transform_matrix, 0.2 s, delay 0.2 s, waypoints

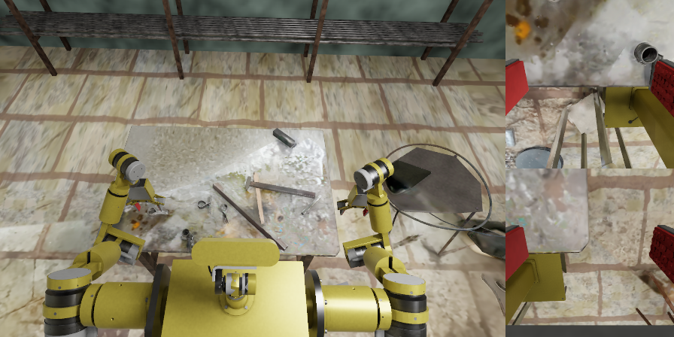R 416 -442 226, 3 -1 -100, -3 -100 1, 83. L 433 382 201, -2 -4 -100, 0 -100 4, 83. Camera -143 -24 1363, 56 -1 -83, 1 -100 2
right matrix: 0.999 -0.035 0.034 0.416 -0.035 -0.999 -0.006 -0.442 0.034 0.005 -0.999 0.226; gripper: 0.083
left matrix: 1.000 0.001 -0.021 0.433 0.000 -0.999 -0.044 0.382 -0.021 0.044 -0.999 0.201; gripper: 0.083

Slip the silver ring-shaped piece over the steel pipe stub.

left matrix: 0.996 0.053 -0.066 0.474 0.048 -0.995 -0.082 0.258 -0.070 0.079 -0.994 0.154
